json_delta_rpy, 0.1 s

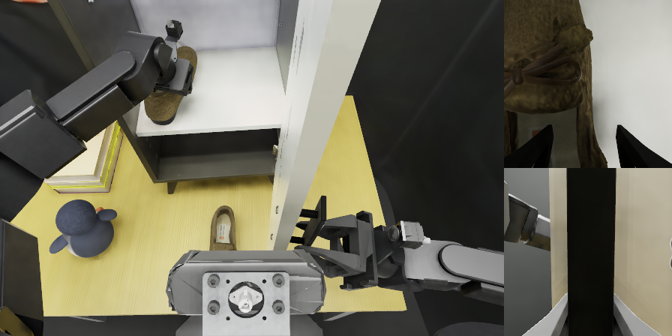R 191 -76 491, 13 93 34, 99 -13 0, 30. L 586 165 393, 43 -12 -89, -27 -96 0, 51. Camera 61 -1 886, 52 -1 -85, -1 -100 1

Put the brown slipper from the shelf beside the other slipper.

{"right": {"grip": 0.00}, "left": {"position": {"x": 0.1, "y": -1.4, "z": -4.8}, "rotation": {"roll": -0.4, "pitch": 0.6, "yaw": -0.1}}}
